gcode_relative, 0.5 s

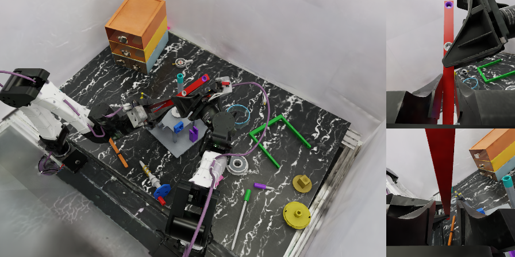R 292 -38 320, 24 96 17, 82 -10 -57, 37. L 265 -17 301, 79 -50 35, -37 -85 -37, 18. Camera -167 -423 1105, 42 31 -85, 60 -80 1

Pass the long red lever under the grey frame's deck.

T1 G91 G1 X0.2 Y-0.4 Z-0.6 A0.1 B-0.1 C0.1 S0.0
T2 G91 G1 X0.0 Y0.0 Z0.0 A0.0 B0.0 C0.0 S0.0
